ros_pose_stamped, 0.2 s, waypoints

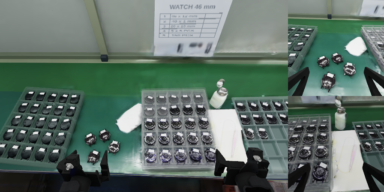R 449 -237 84, 87 -2 -49, -3 -100 -1, 94. L 440 225 83, 93 -1 -38, 0 -100 2, 99. Camera 287 28 670, 55 4 -84, 3 -100 -3
right_pose: {position: {x: 0.4494, y: -0.2374, z: 0.0844}, orientation: {x: 0.864, y: -0.013, z: 0.503, w: 0.003}}
right_gripper: {position: 0.0944}
left_pose: {position: {x: 0.4399, y: 0.2245, z: 0.0830}, orientation: {x: 0.829, y: 0.007, z: 0.558, w: 0.008}}
left_gripper: {position: 0.0994}

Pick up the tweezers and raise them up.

right_pose: {position: {x: 0.4675, y: -0.2478, z: 0.0801}, orientation: {x: 0.896, y: -0.044, z: 0.441, w: 0.002}}
right_gripper: {position: 0.0839}
left_gripper: {position: 0.0992}
